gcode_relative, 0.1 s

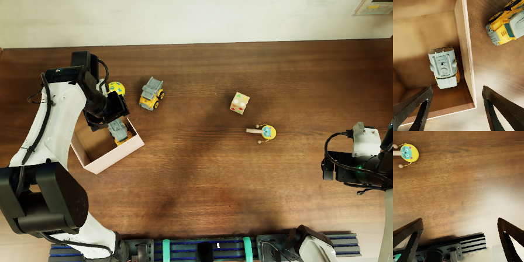R 194 -353 196, 26 -14 -96, -15 -98 10, 95. L 373 257 132, 10 -11 -99, 42 -90 14, 67. Camera 71 25 792, 36 -1 -93, -3 -100 0

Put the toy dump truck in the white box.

T2 G91 G1 X10.2 Y-6.4 Z3.8 A0.5 B-1.0 C-3.8 S72.4
